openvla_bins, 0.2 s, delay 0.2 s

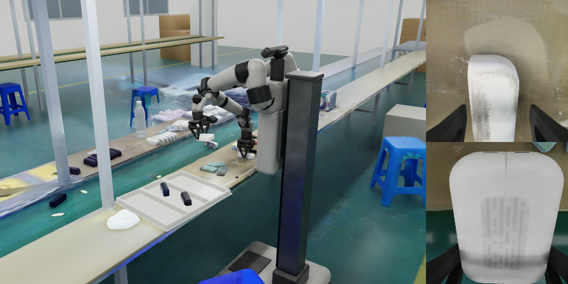R -62 -31 2068, 14 96 25, -59 28 -76, 59. L 174 66 2110, -1 94 34, -44 30 -85, 49. Camera 807, 0 -94 -34

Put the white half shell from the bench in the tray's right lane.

128 128 128 128 128 128 53 128 128 128 128 128 128 140
